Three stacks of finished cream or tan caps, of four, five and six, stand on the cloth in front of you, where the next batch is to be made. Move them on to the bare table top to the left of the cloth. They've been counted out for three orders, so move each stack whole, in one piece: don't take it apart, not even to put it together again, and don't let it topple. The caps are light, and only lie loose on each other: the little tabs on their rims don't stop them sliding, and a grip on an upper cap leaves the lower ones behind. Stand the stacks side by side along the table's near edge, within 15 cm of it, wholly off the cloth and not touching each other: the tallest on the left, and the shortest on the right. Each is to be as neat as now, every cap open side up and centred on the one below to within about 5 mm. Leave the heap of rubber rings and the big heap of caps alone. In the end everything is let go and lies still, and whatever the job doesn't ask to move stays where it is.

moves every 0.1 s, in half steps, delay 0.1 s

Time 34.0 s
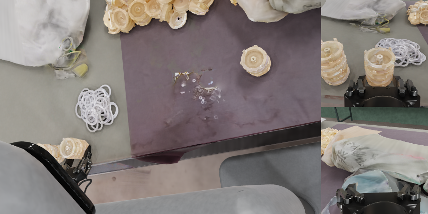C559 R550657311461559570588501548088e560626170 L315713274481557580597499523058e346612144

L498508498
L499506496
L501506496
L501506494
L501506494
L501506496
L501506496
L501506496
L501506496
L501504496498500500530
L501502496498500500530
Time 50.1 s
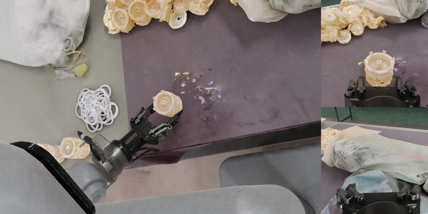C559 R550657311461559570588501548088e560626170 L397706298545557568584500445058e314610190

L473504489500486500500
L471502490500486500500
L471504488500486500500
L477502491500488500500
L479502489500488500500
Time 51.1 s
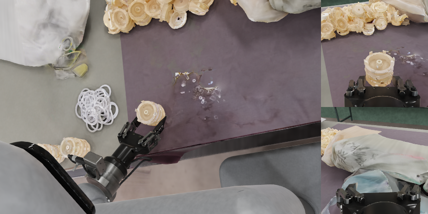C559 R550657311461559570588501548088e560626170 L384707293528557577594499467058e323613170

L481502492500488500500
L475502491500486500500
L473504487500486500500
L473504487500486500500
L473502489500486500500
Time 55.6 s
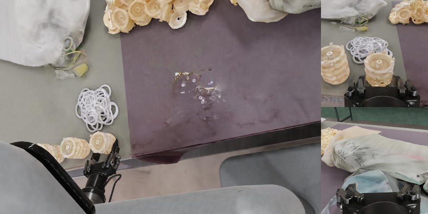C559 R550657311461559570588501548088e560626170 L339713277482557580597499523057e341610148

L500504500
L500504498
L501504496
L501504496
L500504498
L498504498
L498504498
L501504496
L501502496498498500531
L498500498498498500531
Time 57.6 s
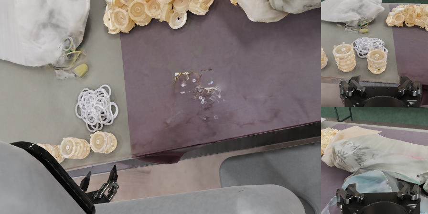C559 R550657311461559570588501548088e560626170 L345699255482557580597499523087e363588137

L502478482
L501490496e521498493
L501494504e515508494
L499494506
L499494506
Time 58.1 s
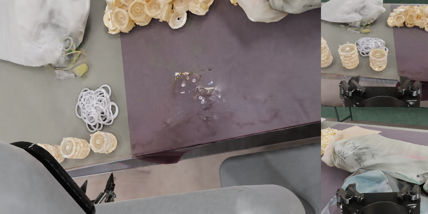C559 R550657311461559570588501548088e560626170 L345697252481557580597499524087e371584134

L499494504
L501496504
hold
hold
hold
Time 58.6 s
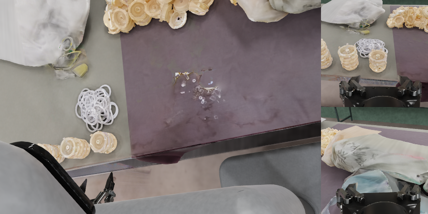C559 R550657311461559570588501548088e560626170 L345696253481557580597499523087e371584134

hold
hold
hold
hold
hold
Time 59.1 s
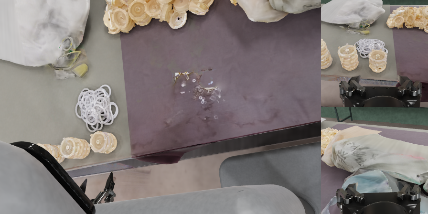C559 R550657311461559570588501548088e560626170 L345696253481557580597499523087e372584134

hold
hold
hold
hold
hold
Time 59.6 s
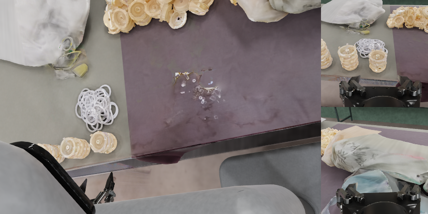C559 R550657311461559570588501548088e560626170 L345696253481557580597499523087e372584134

done
